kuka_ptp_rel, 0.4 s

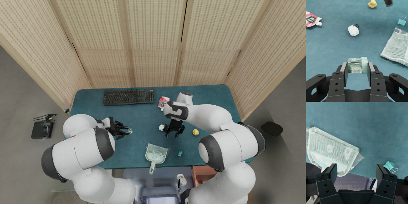R joints 10 9 6 -134 19 118 -51, 372 -69 123, -45 18 -87, 12 -96 -26, 58. L joints -3 -1 27 -154 -67 119 104, 387 239 140, 24 -78 -58, -95 -30 0, 29. Camera -89 45 1193, 57 2 -82, 5 -100 1

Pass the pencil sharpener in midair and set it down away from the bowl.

R: PTP_REL {A1 0.71, A2 -5.71, A3 1.23, A4 -8.54, A5 -3.88, A6 7.89, A7 -12.03}
L: PTP_REL {A1 5.84, A2 13.62, A3 0.24, A4 9.89, A5 3.09, A6 -10.04, A7 8.39}
L: GRIP(0.0)
